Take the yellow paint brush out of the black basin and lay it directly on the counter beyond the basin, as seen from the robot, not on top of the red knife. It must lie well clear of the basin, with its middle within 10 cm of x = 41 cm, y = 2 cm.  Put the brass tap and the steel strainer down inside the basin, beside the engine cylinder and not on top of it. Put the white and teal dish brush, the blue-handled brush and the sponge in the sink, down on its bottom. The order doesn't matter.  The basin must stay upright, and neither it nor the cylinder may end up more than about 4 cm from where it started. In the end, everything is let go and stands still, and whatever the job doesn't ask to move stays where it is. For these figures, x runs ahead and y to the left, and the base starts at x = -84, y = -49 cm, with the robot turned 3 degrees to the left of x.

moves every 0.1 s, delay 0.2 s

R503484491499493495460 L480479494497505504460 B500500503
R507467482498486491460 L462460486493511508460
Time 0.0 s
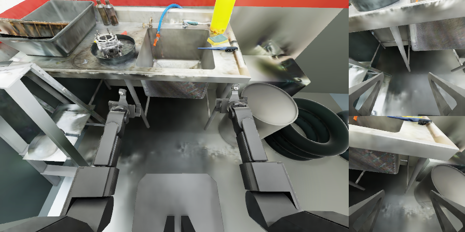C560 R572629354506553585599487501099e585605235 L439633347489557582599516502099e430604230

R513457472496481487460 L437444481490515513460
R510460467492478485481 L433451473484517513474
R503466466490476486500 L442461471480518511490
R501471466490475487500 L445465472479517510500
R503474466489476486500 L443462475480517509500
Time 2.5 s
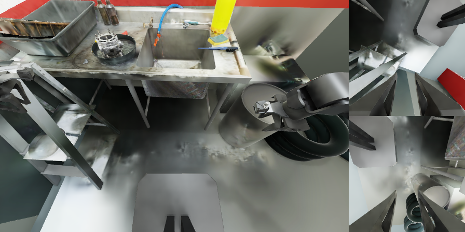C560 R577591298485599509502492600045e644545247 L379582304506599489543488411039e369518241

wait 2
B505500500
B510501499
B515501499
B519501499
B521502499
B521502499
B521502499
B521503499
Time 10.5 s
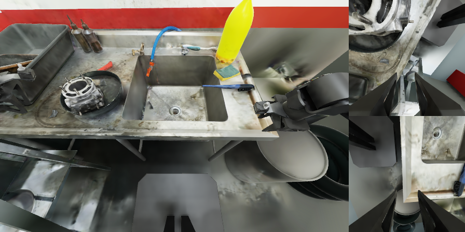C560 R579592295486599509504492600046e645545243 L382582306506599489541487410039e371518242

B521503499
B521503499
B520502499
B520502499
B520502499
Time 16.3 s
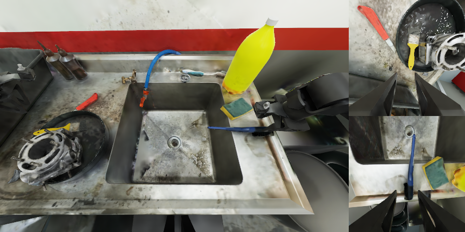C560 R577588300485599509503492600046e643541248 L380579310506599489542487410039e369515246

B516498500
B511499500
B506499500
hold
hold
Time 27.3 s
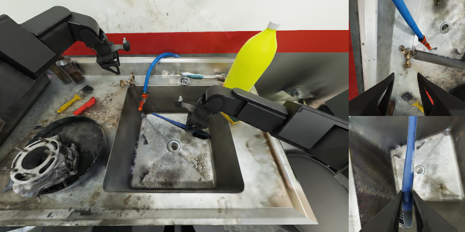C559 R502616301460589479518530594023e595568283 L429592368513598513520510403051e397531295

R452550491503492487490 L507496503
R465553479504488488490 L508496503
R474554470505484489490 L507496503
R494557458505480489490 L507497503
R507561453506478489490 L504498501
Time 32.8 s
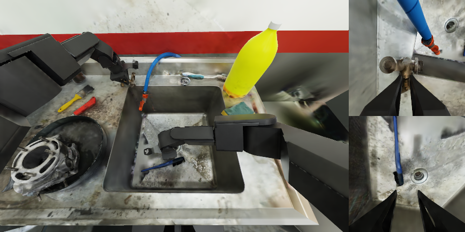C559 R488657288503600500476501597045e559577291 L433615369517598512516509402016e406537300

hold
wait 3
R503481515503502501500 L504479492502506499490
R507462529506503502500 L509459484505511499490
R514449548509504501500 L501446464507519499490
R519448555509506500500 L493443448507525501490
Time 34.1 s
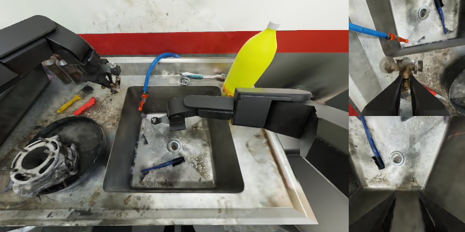C559 R500627320506599516489485598045e572557302 L424592335512599510474513404016e378528275

R536472561506509495500 L467499431500511509490e471479447
R537471565507510495500e504459512 L469511438498509511490
R537470567507510495500e499458512 L474521444496507511490
R542472567508509491500 L483531461496504509490
R542478562506510492500 L488535472496501507490
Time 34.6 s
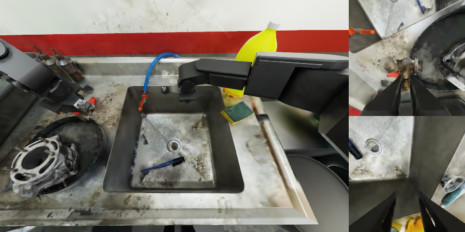C559 R513609349513596526496474597045e575538308 L406595305493599508459504409016e366522254

R537482555506508493500 L493531487498500504490
R532480553507507493500 L496528494500500502490
R515487534505502495500 L500518501
R503494519503499497500 L503512503e503501507
R499502505 L505504505e502498506
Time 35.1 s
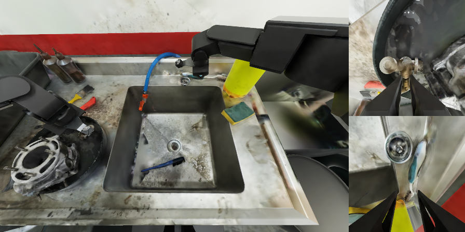C559 R529598374524591534503464593045e573526311 L401610298485599505458498409016e365525251

R500504503 L503498506
R501503502 L503498506
R501503502 L503498506
R501503502 L503498506
R500503502 L503498506
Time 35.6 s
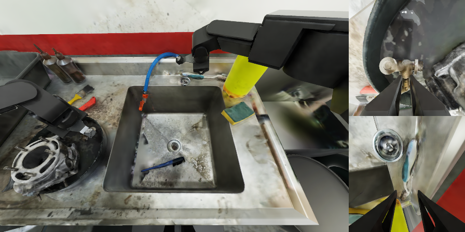C559 R528598375523591535502464593045e572525312 L402612297486599504458497409016e365526253

R500502501 L503498505502500500520
L502498503502500500520
L502498501501501499518
hold
hold
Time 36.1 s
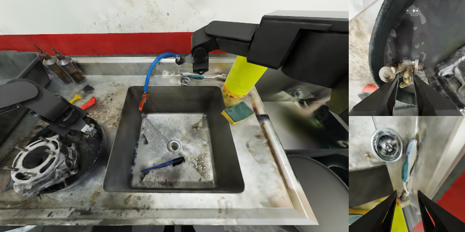C559 R528598375525591535501464593045e571525312 L402612299486599505458499409034e365526253

hold
hold
hold
hold
hold
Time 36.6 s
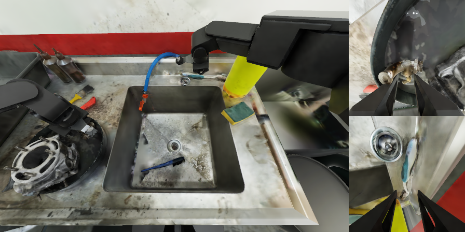C559 R528598375525590535501464593045e570525312 L403611299486599506457499410034e365525253

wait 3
R503515503501506502500 L503479503502499499500
R505530507501511505500 L507457506504499498500
R509538506499508503500 L515445514508494494500
R512536506498504500500 L521448517510488490500
R509523508 L518469512507488492500
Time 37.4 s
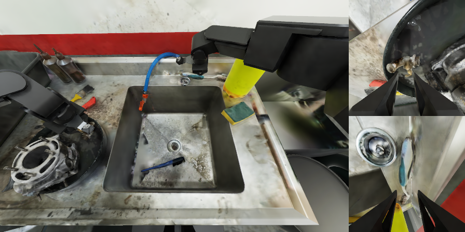C559 R529606378524591534510462592045e568528312 L407599300491599508461504408034e365522251

R506518507500501500500 L513484509504490494500
R501516501500499501500 L505495505502495497500
R498513497499498501500 L501497502
R498508497 L499498501
R499504498 L499498501
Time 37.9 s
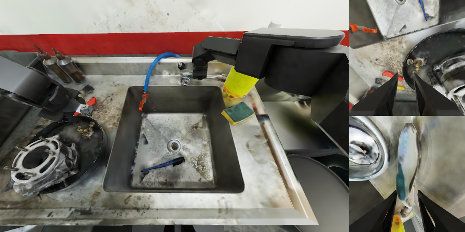C559 R531613381523591535510462592045e564532312 L413591303499599514474513404034e364518249

R500504497 L499498501
R500504497 L499498502
R500504497 L499498501
R500504497 L499498501
R500503497 L499498501
R500503498 L499498501
R500501499500500500460
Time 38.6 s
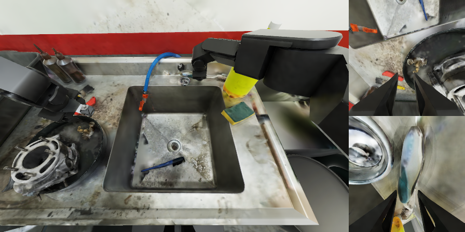C559 R530614381522591535509462592045e563533312 L413591303499599514474514404034e364518249

R500500500500500500460
R500500499500500500469
R500500500500500500473
R500500500499500500473
R501500500500500500473
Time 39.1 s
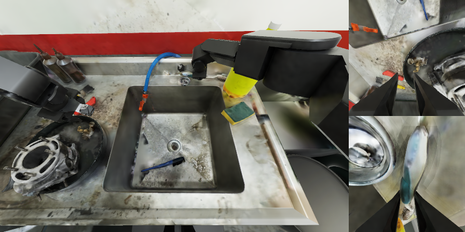C559 R530614381522591535509462592029e564532312 L413591304499599515475514404034e364518249

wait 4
R488486497500497502490
R476473493501493504490
R457464486501487508490
R450457485502484510490
R450468473501487508490 L520496507501495495500
R452482459499490506490 L539492514503491490500
R461501443497495502490 L559489523505489487500
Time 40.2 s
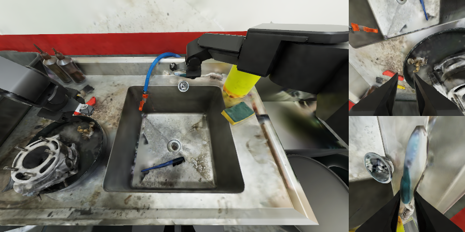C559 R515605372510593537497464593029e567532312 L414590304501599515480515403034e365519251

R468514433495500498490e505531493 L574486526504486484500
R479533433495503496490e500538492 L575484530504485486500
R486542441496505496490 L572484530504484488500
R498550455498503494490 L571486531503484490540
R500559462499501495490 L572486530502485490540
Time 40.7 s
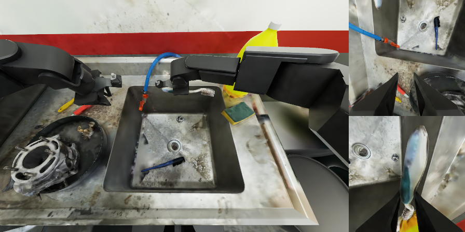C559 R505615346518593531501468595028e567543309 L442583320515595526519524405034e372526265

R503565466500501496490 L570490531501484491529
R505566469500501497490e484533487 L567493533501482492509
R510566476501502497490e485532486 L564504535502479491500
R512565482503501497490 L564512534502478489500e557521542
R512567485503502498490 L558525530501477488500e556524533
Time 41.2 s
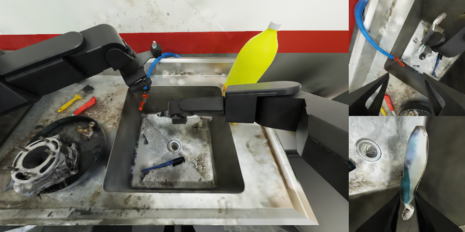C559 R507646329523592532500467594028e562561302 L472577337517591538556523420075e391537287

R513568488503501497490 L553534529502477490500
R510558496503501498490 L550539527503477488500
R509549502503502498490 L549547522503478488500
R505536506502502499490 L542544520504479488500
R502529506502501499490 L539538519505480488500
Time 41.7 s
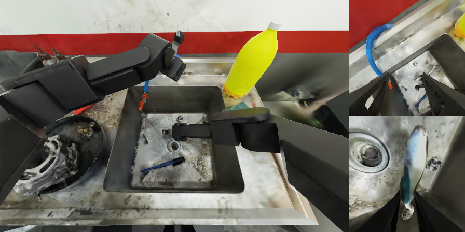C559 R509677322522591536500463593028e552576292 L496587355518582555588511455075e416550300

R495517504501499501490 L528521513505486491500
R491509500500498502490 L520510506504493494500
R494502501e497504496 L510502502503497496500
R498499503e500502497 L505505499
R500499502500503500490 L507507494
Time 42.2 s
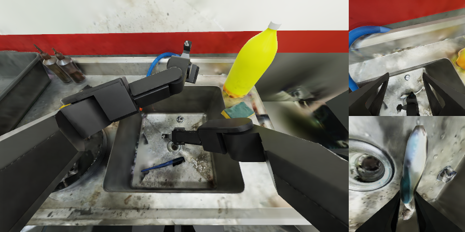C559 R507686322518591538497462593028e544581288 L506594363516573566597501475075e432562299

R501498505 L507507494
R500498505 L508506494
R498497504 L508506494
R498498503500501501524 L507505496
R499498502500500501524 L504502498
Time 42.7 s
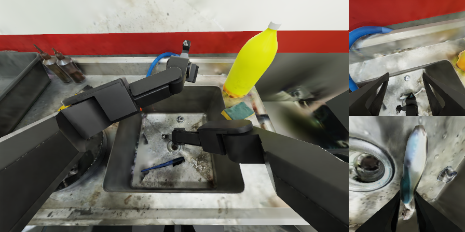C559 R507687321519591537499463593028e544582287 L507595362517573566597500475075e433563299

R500498503500500500522
R500498502500500500505
hold
R499499502
hold
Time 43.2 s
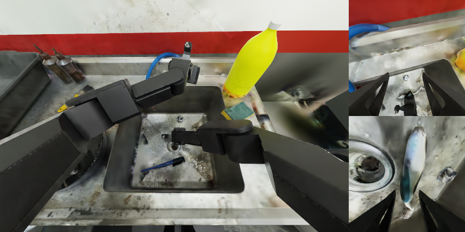C559 R507686321519591536500463593050e545581288 L508595362517574566597500475075e433564299

R500499502
R501499502
R501499501
R501499501
hold
R501499501
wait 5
R487472492499496504500
R475444483498492509500
R482422485497490510500
R497414486496491506500
R513415490495490503500
